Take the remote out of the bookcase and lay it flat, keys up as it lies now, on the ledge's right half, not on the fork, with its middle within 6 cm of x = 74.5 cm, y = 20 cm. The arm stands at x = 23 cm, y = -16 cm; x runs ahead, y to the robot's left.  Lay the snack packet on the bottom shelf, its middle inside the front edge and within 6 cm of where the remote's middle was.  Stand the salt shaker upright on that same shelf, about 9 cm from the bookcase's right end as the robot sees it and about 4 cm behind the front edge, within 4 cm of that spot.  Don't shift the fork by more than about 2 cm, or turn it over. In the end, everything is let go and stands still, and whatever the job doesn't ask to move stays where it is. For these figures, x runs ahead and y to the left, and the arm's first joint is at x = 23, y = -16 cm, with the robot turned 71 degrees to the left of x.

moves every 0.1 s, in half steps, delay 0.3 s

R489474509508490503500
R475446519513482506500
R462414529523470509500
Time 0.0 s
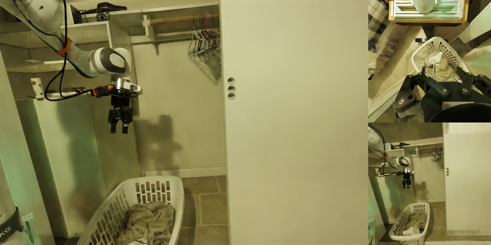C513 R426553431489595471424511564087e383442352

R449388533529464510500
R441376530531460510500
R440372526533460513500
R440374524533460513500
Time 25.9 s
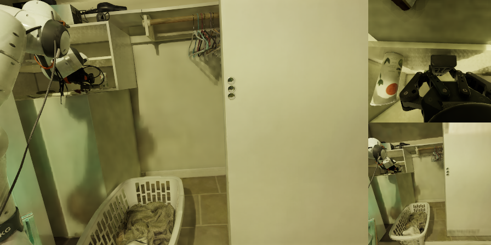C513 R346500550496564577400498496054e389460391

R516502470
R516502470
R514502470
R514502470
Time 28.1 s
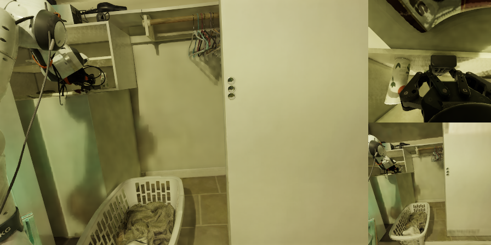C513 R349502545497565576400500496054e389457387

R499498504500500500526
R501498504502500500518
R502498502500500500508
hold
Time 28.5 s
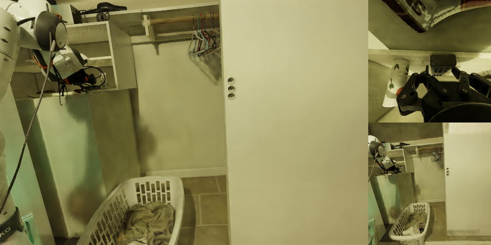C513 R349502545496565576400500496074e389457387

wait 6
R501482478
R502464458500498498500
R506442424500496498500
R515430393501494494500
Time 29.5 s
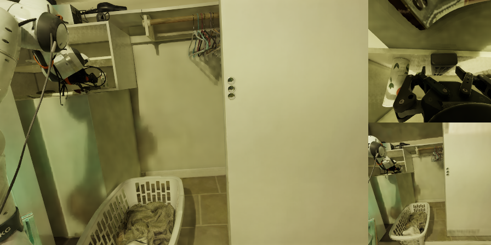C513 R349502546496565576400499495087e390457387

R526446372501488490500
R532472369502486486500
R535506394500490484500
R539524408500494482500
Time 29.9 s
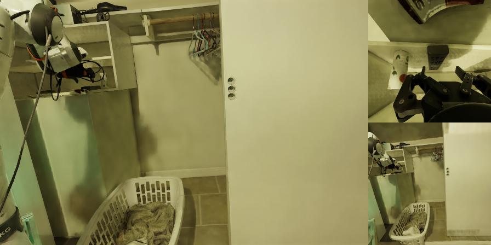C513 R347492540489564576401495489087e389453381

R533530434500498484500
R535528436500496484500
R537522440502496484500
R541520425504486484500
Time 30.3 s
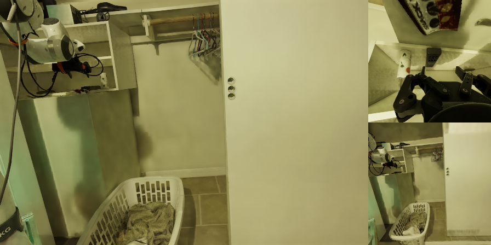C513 R348488527481564575402496479087e383446366

R542514427504488484500
R542512417504484484500
R536510412502482486500
R532510412502482488500
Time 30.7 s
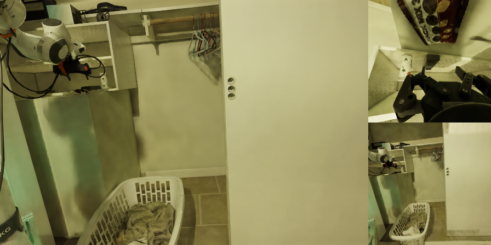C513 R350491520477564574404498471087e374444358

R529508421499484490500
R524508429499488490500
R521508438499490492500
R518508444499492494500
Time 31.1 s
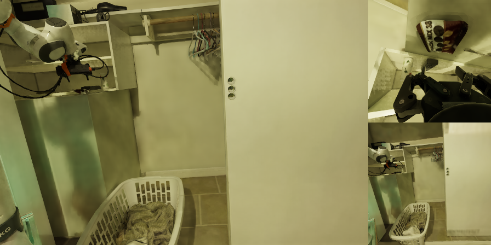C513 R353492512471563572408503461087e368443350

R517508448499492496500
R517508452497494495500
R516508454497494495500
R516506456497496495500
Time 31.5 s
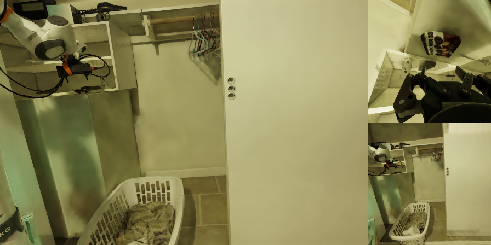C513 R355493506467563571411505454087e366442345

R514506459498496498500
R513504465
R510504469
R510504473
